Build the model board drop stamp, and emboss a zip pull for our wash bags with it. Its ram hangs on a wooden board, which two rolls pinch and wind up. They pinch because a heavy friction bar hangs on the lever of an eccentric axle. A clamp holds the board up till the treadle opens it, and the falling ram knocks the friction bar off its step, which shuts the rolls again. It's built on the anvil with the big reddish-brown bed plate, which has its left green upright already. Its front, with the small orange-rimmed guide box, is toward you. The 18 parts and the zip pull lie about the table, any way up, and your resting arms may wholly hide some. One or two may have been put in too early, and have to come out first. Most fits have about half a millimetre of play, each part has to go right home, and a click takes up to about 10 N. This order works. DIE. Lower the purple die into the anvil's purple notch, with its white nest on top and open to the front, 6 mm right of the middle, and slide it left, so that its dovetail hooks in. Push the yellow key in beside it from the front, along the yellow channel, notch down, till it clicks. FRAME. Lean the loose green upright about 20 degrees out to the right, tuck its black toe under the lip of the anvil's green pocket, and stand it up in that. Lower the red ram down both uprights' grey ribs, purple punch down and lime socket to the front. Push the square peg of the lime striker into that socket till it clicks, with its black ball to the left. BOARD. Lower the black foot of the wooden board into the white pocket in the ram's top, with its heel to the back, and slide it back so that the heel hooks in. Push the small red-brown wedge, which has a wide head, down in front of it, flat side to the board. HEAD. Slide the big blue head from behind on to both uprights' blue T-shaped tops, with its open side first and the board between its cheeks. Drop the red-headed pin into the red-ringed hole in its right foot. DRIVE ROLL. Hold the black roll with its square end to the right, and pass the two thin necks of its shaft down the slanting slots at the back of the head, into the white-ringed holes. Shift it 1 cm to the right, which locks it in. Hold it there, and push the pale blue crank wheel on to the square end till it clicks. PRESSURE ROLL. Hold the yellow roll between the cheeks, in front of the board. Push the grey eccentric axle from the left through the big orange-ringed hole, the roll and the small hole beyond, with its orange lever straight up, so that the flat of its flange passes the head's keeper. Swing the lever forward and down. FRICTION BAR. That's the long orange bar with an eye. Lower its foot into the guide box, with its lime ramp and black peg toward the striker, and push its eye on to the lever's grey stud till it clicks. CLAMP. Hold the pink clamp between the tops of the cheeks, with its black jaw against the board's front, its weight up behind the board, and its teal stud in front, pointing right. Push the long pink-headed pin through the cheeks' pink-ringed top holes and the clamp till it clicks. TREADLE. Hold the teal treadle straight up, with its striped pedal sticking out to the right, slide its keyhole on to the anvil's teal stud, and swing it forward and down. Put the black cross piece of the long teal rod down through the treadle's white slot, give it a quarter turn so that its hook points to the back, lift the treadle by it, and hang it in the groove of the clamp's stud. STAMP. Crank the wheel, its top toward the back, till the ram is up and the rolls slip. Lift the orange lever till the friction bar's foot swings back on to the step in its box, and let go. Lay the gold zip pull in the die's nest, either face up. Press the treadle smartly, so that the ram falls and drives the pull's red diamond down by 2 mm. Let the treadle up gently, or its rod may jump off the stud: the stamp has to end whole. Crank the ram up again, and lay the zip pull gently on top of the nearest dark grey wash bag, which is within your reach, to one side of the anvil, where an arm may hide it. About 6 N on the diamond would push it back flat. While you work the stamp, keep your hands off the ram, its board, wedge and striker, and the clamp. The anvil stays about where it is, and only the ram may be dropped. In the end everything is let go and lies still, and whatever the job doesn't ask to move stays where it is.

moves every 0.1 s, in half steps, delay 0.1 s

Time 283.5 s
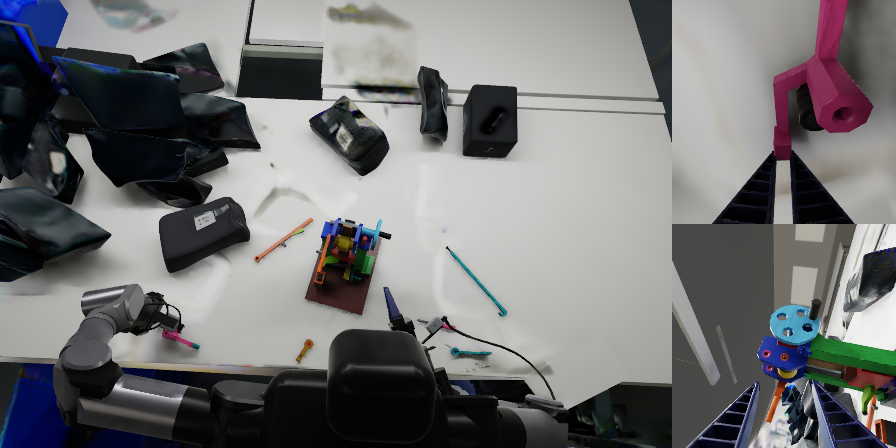C568 R536765316474477594507596526050e617754233 L372822305503600500462501408015e388706258

L500500500500500500486
L500500500500500500486
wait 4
L500488500
L500474500
R510514495505494489500 L499468504
R519526489511488479500 L500470514
